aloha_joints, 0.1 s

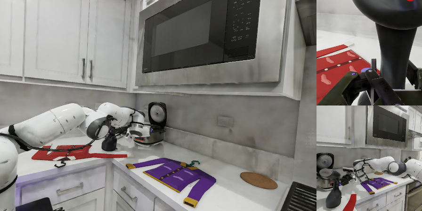R joints 3 62 21 -54 61 88 66, 635 429 163, -45 89 -10, 89 45 0, 43. Camera 29 -705 440, 70 71 -4, 71 -70 7
[0.051, 1.089, 0.361, -0.951, 1.064, 1.539, 1.151, 0.49]

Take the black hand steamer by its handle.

[0.050, 1.081, 0.366, -0.960, 1.072, 1.543, 1.149, 0.03]
